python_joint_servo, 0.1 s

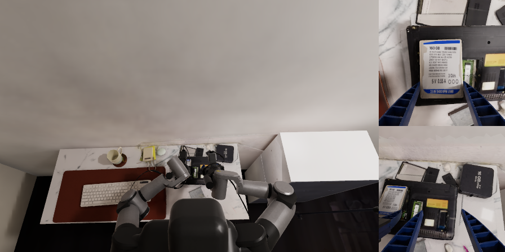R joints -47 -53 62 -126 -23 80 -13, 395 -131 171, 57 5 -82, 9 -100 -1, 65. L joints -43 18 -45 -89 -152 -87 -143, 393 20 85, 24 -9 -97, -4 -100 9, 70. Camera 53 -17 1366, 46 0 -89, -3 -100 -2
right.servo_j([-0.813, -0.917, 1.085, -2.200, -0.403, 1.404, -0.232])
right.gripper.move(0.065)
left.servo_j([-0.742, 0.321, -0.788, -1.546, -2.651, -1.515, -2.504])
left.gripper.move(0.070)

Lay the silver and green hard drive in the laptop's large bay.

right.servo_j([-0.816, -0.917, 1.088, -2.198, -0.401, 1.404, -0.232])
right.gripper.move(0.064)
left.servo_j([-0.753, 0.312, -0.796, -1.533, -2.658, -1.523, -2.507])
left.gripper.move(0.052)
